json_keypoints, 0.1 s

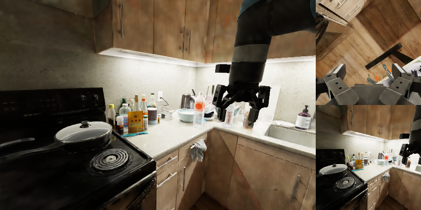R 347 -18 298, 3 -2 -100, -70 -72 -1, 85. Camera 278 398 409, 66 -72 -20, -73 -68 2
{"arm": {"points": [344.0, -15.1, 417.6, 384.0, 20.2, 298.0, 311.0, -55.3, 297.4]}}

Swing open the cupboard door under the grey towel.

{"arm": {"points": [359.8, -34.9, 360.4, 406.1, -8.3, 240.8, 331.0, -81.7, 241.5]}}
